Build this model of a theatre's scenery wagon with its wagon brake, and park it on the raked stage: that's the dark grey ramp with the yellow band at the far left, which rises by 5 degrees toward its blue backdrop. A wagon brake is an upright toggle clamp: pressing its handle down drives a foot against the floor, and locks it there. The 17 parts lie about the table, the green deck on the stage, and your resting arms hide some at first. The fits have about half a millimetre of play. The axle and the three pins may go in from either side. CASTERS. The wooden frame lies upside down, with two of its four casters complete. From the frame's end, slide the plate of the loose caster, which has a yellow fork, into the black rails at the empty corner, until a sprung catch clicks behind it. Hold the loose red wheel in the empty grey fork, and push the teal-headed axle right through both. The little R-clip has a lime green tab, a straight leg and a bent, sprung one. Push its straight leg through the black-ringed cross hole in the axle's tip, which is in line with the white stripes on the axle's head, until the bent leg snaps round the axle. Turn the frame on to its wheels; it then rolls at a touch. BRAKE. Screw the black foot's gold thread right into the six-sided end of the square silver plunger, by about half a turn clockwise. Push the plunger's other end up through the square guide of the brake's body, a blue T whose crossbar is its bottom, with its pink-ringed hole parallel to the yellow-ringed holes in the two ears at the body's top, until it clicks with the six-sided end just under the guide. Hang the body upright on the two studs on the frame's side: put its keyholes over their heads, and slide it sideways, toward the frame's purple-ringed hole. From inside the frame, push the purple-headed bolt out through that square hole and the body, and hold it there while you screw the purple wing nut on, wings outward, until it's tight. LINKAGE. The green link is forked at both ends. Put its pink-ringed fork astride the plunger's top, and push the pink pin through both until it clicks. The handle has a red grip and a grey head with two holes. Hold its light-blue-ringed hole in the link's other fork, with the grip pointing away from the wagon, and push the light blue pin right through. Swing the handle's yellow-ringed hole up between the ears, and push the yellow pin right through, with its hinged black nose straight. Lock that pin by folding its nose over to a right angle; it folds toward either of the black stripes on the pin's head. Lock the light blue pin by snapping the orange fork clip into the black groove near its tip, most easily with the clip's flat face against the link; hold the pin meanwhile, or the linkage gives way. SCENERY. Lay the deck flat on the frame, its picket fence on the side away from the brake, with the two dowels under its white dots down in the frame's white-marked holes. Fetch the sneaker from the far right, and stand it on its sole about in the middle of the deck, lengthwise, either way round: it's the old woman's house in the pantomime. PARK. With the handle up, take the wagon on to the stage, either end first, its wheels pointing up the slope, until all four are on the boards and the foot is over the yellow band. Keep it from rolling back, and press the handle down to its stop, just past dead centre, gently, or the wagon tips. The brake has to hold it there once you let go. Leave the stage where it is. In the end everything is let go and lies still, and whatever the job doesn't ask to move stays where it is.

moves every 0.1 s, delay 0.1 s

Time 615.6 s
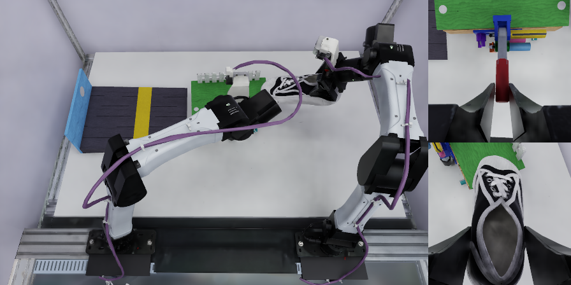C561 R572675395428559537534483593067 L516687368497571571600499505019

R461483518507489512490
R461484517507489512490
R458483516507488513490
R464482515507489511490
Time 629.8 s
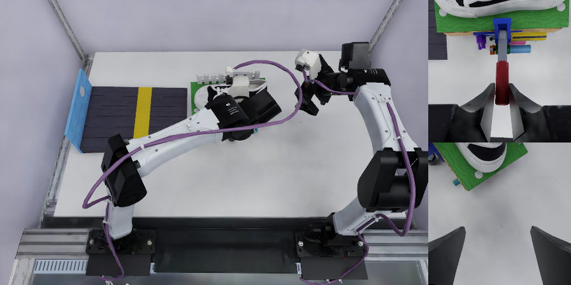C561 R568687393442566548549482585086 L516687368497571571600499505019

R501503499
R499503499
R498501499
R498501499
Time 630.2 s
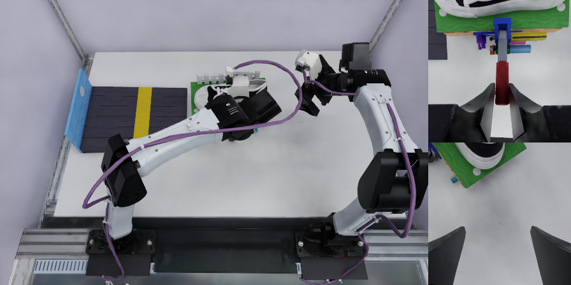C561 R569687393443567549550481584086 L516687368497571571600499505019

R498501499
R498501499
R498501499
hold
L495499501499499501500
L491497501498498500500
L482497500496498500500
L474498500495498500500
L464498499493499499500
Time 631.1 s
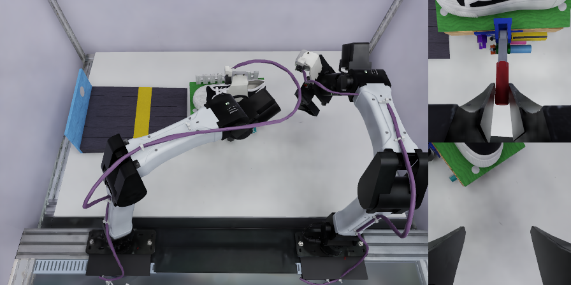C561 R569687393443567549550481584086 L514687369495571570600500506019

L457498495492500499500
L453496494492501499500
L454495494492502500500
L457497492492504501500
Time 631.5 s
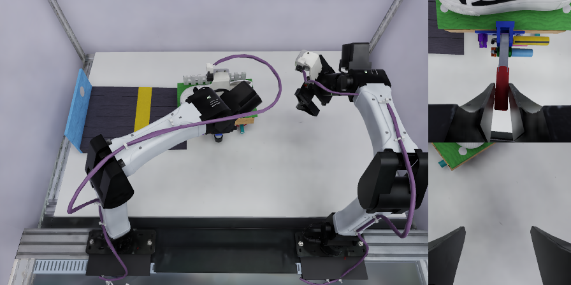C561 R569687393443567548550481584086 L500687369493576565599500511019

L458499491491505501500
L458501490491505502500
L456501490490505503500
L455501490490504504500
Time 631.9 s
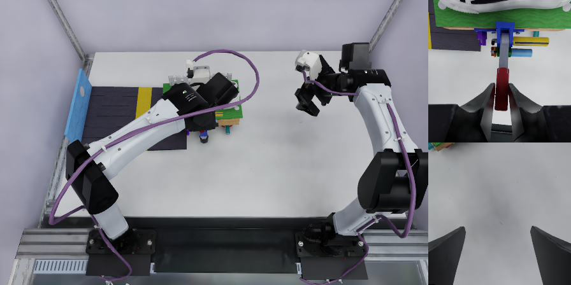C561 R569687393443567548550481584086 L489686369493580560599500511019

L454502489490505504500
L454502488490505504500
L453502488490505504500
L454501488490505504500
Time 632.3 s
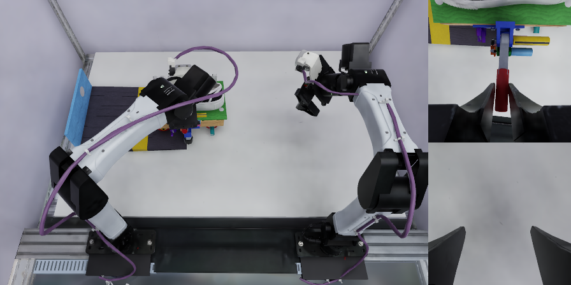C561 R569687393443567548550481584086 L476685368491584553599503512019

L455502488490505503500
L456502487490505503500
L456502487490505503500
L457502487490505502500
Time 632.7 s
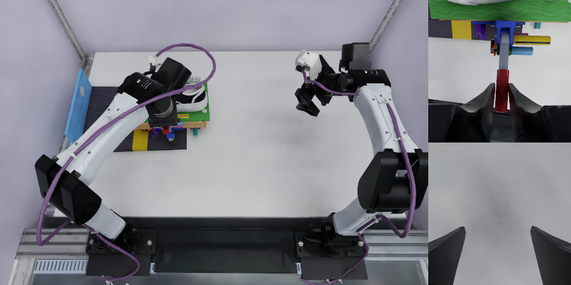C561 R569687393443567548550481584086 L465685368489587547599506513019

L458502487490506502500
L460502487491506501500
L463502487491506501500
L470502488492506501500
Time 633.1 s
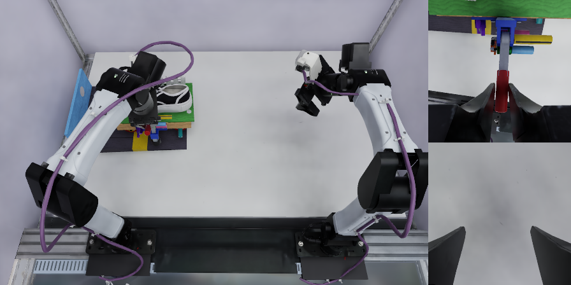C561 R569687393443567548550482585086 L453684367488590541599507513019

L476502488493506500500
L481501490495506500500
L485500491496506499500
L487500491497506499500
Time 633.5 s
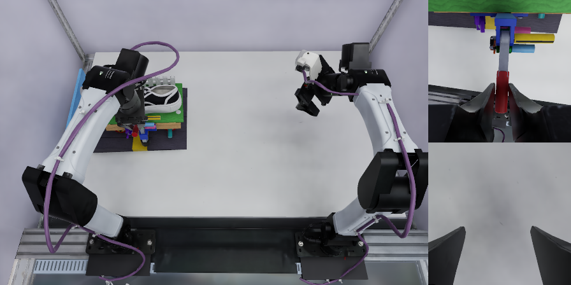C561 R569687393443567548550482585086 L445684366488593536599508512019

L489499491497505499500
L490499491497505499500
L489499491497504499500
L489498492497504499500
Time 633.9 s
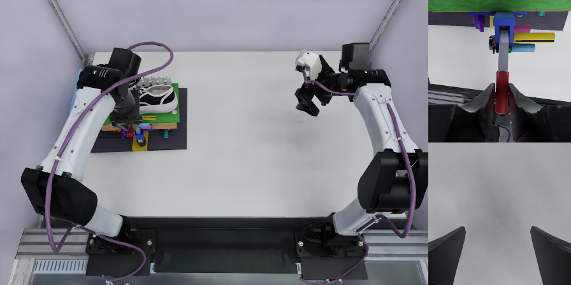C561 R569687393443567548550482585086 L442684365489593534599508510019

L491498492498504500500
L494498492499504500500
L497497493499504499500
L498497494500503499500
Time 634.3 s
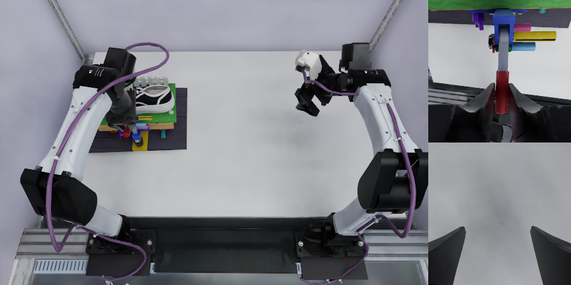C561 R569687393443567548550482585086 L440685365489594533599509510019

L498497494500503499500
L498497494
L498497494
L498498495
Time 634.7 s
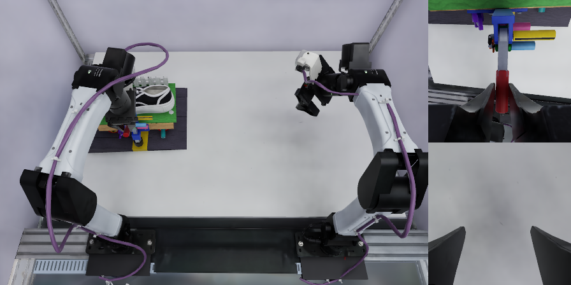C561 R569687393443567548550482585086 L440684364490594533599508508019

L499500496
L500502498
L501503499
L501504500
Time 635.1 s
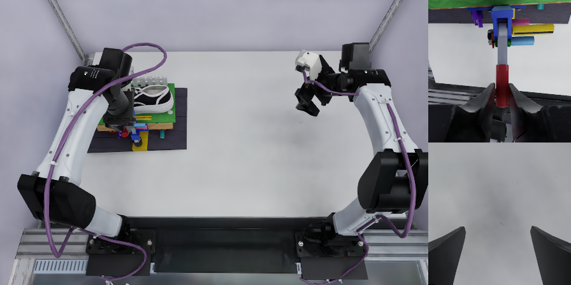C561 R569687393443567548550482585086 L439683363490594534599508507019

L501503500
L501503500
L501502501
L501502501
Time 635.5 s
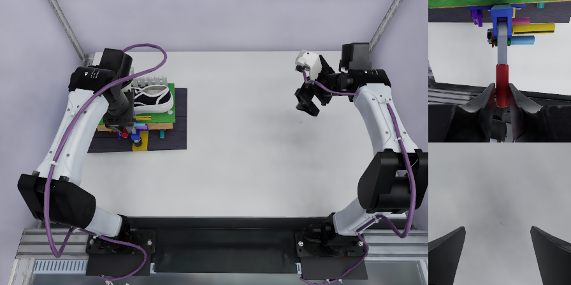C561 R569687393443567548550482585086 L439684363490594533599508507019

hold
L501501502
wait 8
L501500502500500500489
L501500502500500500489
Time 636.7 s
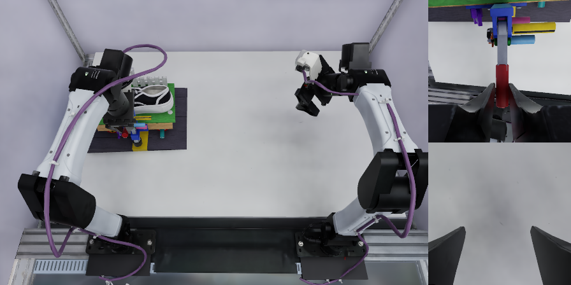C561 R569687393443567548550482585086 L439684363490594532599508507017

L501500502500500500492
L501500502500499500493
L502502501502500500493
L502503500505500501490
L501508498512500501490
L500512496519500502490
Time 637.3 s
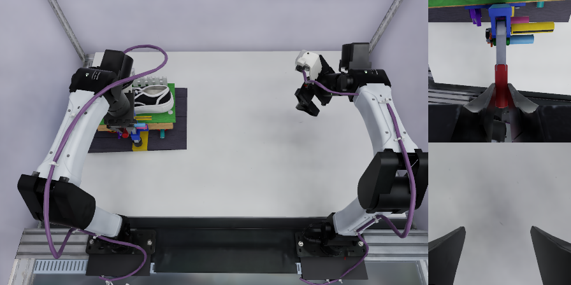C561 R569687393443567548550482585086 L440685363491593536600507506016

L497516496523500502490
L496517497523500503490
L496518499523500503490
L496519500523500503490
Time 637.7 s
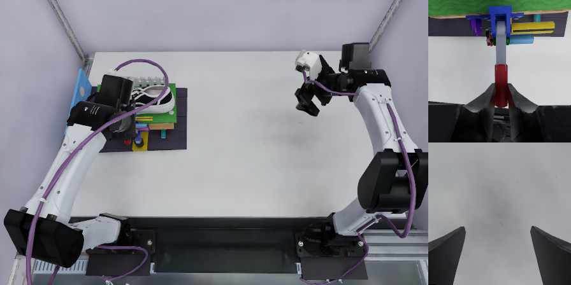C561 R569687393443567548550482585086 L440688361491583556600507506016

L495520500522501504490
L494521501522501504490
L494522501518501505490
L494523501516501505490
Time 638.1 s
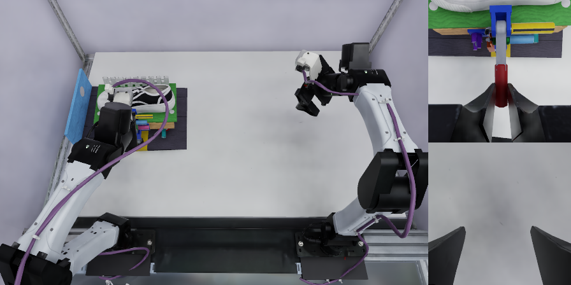C561 R569687393443567548550482585086 L440692361491561579600505507016

L495521500512500505490
L495518500509500505490
L494517499507500505490
L494516499506500505490
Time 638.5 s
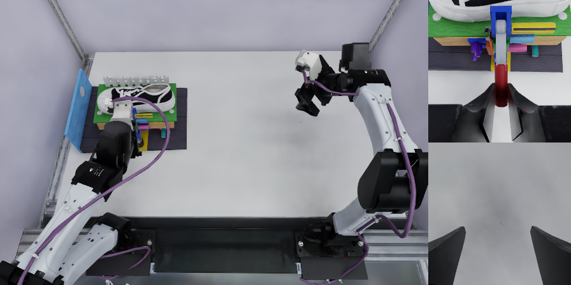C561 R569687393443567548550482585086 L440695362491549587600505508016

L495516499506500505490
L495516500506500505490
L494516500507500505490
L494515500507500504490
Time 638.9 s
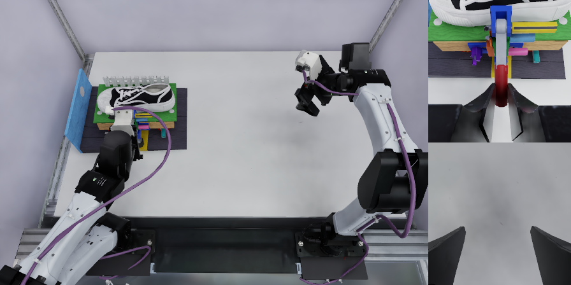C561 R569687393443567548550482585086 L440697362491540591600506508016

L495515501507500504490
L495515501507500504490
L495513500504500505490
L495510498501499504490
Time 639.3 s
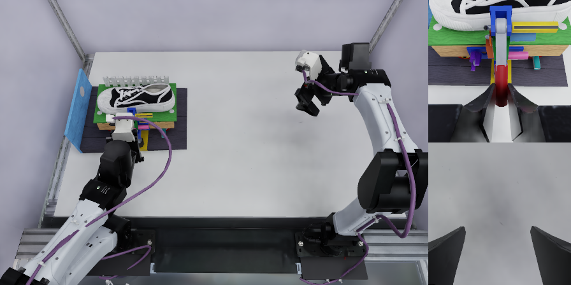C561 R569687393443567548550482585086 L440700363491530595600505507016

L496508497498499504490
L496508497498499504490
L495508497498499504490
L495508497498499504490
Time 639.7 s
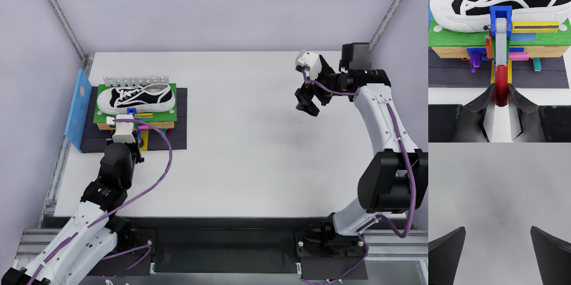C561 R569687393443567548550482585086 L439700364491528596600506507016

L495508497498499503490
L496507497497499503490
L497507497497499502490
L497507497497499502490
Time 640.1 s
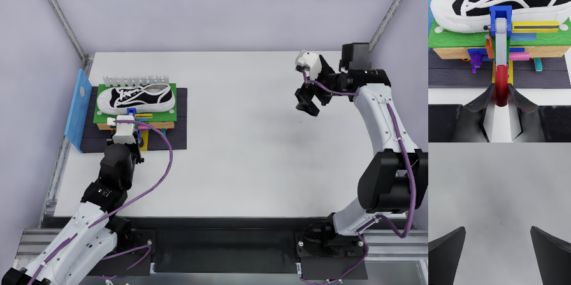C561 R569687393443567548550482585086 L439700364491527596599507507016

L497507497497499502490
L497507498497499502490
L498506498497499501490
L498506498497500501490
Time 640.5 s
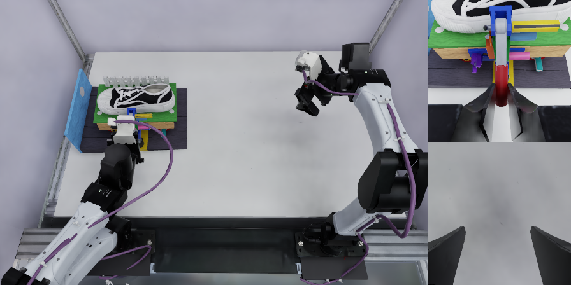C561 R569687393443567548550482585086 L439700363491527596599508507016

L498506498497500501490
L498506498
L499505498
L499505498
L499504498
L499504499
L499505499500500501490
L499505500502500501490
L499505501503500501490
L499505501504500501490
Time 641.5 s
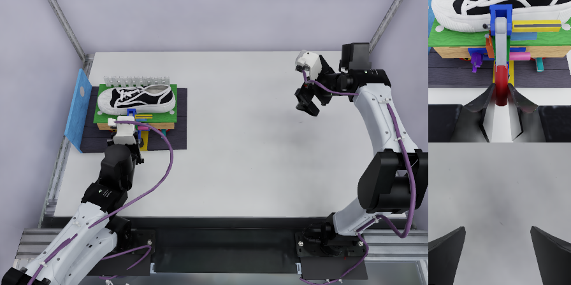C561 R569687393443567548550482585086 L439701363491527596599508507016

L499505501504500501490
L499505501504500501490
L499505500
L499505500
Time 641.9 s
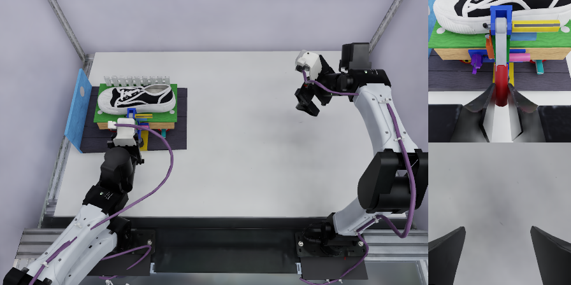C561 R569687393443567548550482585086 L439701364491523597599508507016

L499505499
L499506499
L499506499
L499506499
L499505499
L499505499
L499506499
L499506499
L499506499
L499506499
L499504499
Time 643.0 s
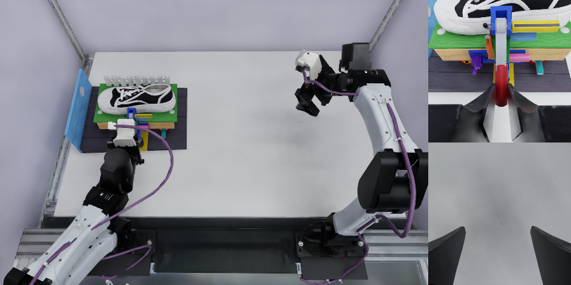C561 R569687393443567548550482585086 L439701364491522597599508507015

L499504500
L499502500
L500502500
L500501500499500500526
L500501500499500500526
L500501500500500500523
L507481507508502496500
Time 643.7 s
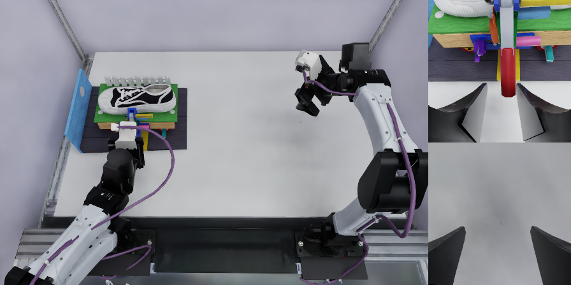C561 R569687393443567548550482585086 L437709361488533594599514508040

L510466513514503493500
L511463515516503493500
L511461511515503493500
L511460507515503493500
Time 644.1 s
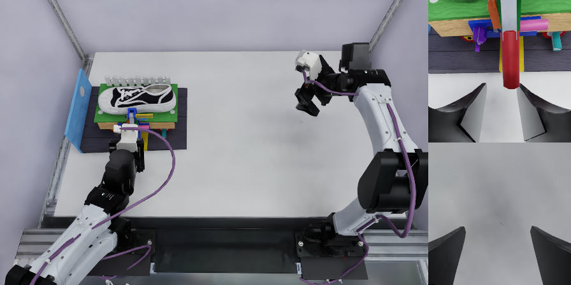C561 R569687393443567548550482585086 L436710360487535593598515508040

L510459500513502494500
L510462494510502495500
L507465489507501496500
L504467487504499497500
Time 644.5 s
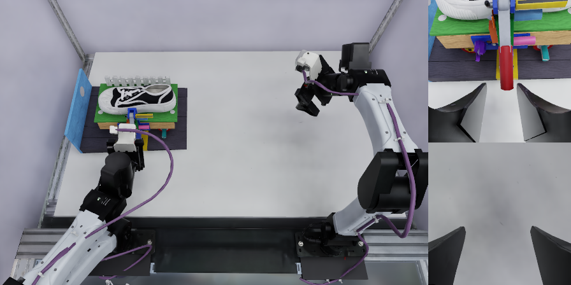C561 R569687393443567548550482585086 L439702358491527596599512505040

L501460484503498497500
L501452482502497497500
L500446481502497496500
L499445480502496496500
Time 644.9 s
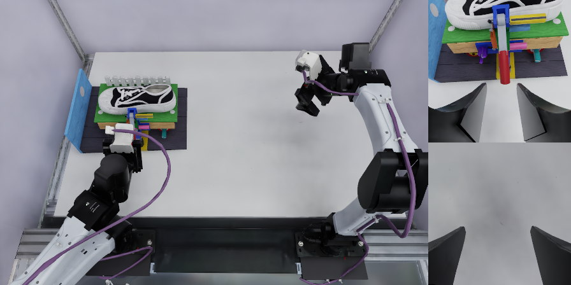C561 R569687393443567548550482585086 L440691354493525596599513504040

L496464487502495496500
L495482493501495497500
L494496499500495498500
L497497501501496497500
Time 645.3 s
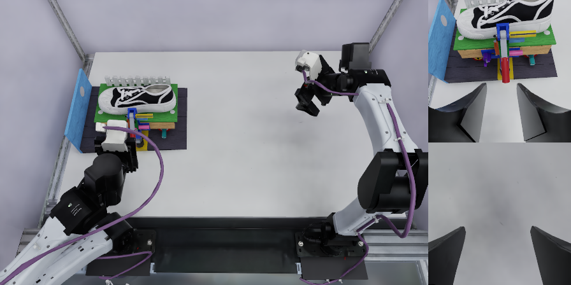C561 R569687393443567548550482585086 L441681349493525597599512504040

L500494503502497496500
L501491504503497495500
L502491504503498495500
L502491503503499495500
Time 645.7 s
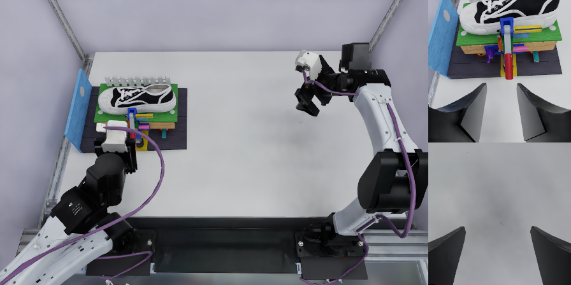C561 R569687393443567548550482585086 L440682349491527596599513506040

L502490503504499496500
L502491502504500497500
L502493502503500498500
L502496501
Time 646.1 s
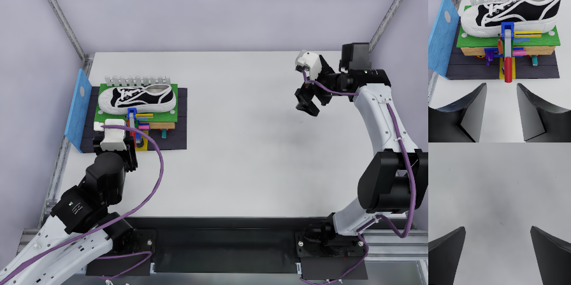C561 R569687393443567548550482585086 L440681349490525596599510508040

L501498500
hold
hold
hold
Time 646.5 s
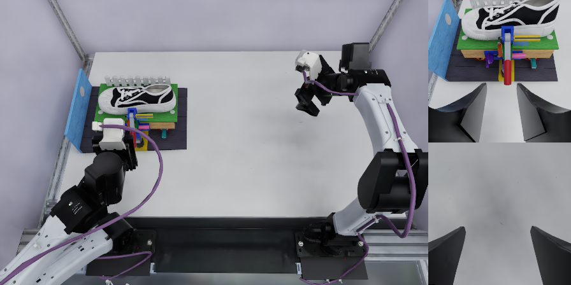C561 R569687393443567548550482585086 L440679350490523597599509508040

hold
hold
hold
hold
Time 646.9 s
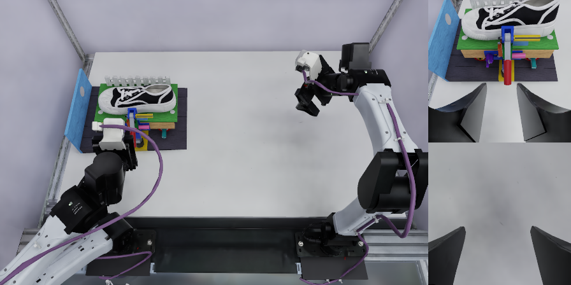C561 R569687393443567548550482585086 L440679350490523597599509508040

hold
hold
hold
hold
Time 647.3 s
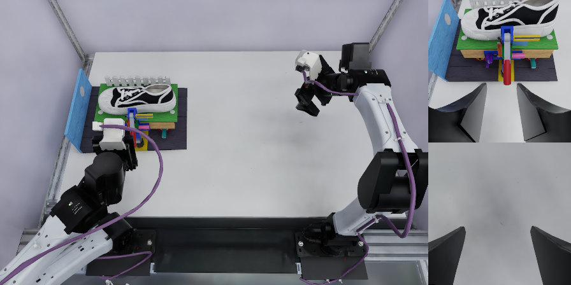C561 R569687393443567548550482585086 L440679350490523597599509508040

hold
hold
hold
hold
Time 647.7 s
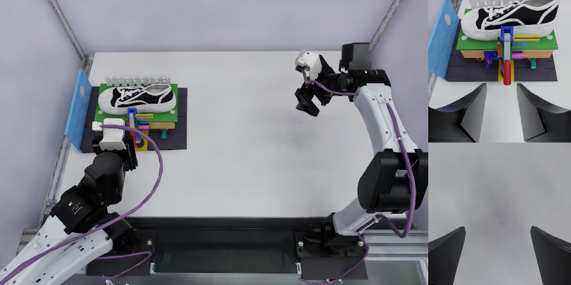C561 R569687393443567548550482585086 L440679350490523597599509508040

hold
hold
hold
hold
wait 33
done
